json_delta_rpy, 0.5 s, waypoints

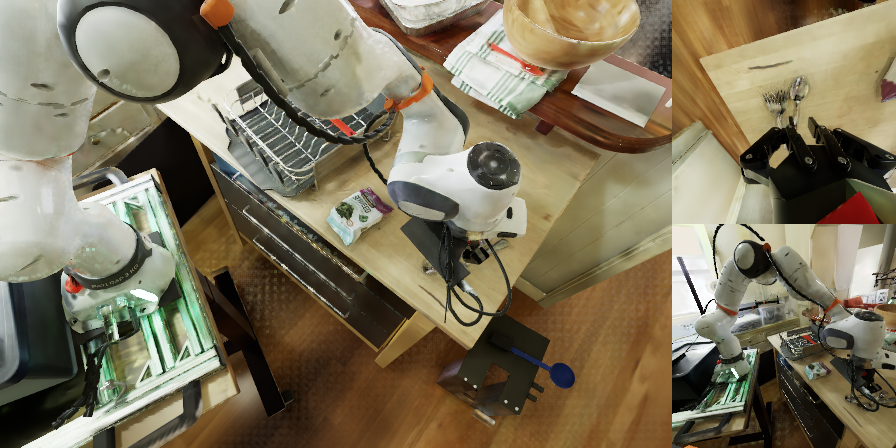R 609 -263 62, 17 2 -99, -11 99 0, 29. Camera 242 -420 777, 22 40 -89, 88 -47 0

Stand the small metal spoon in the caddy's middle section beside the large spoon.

{"arm": {"position": {"x": -0.7, "y": 4.4, "z": -45.1}, "rotation": {"roll": 0.0, "pitch": 0.2, "yaw": -1.4}}}
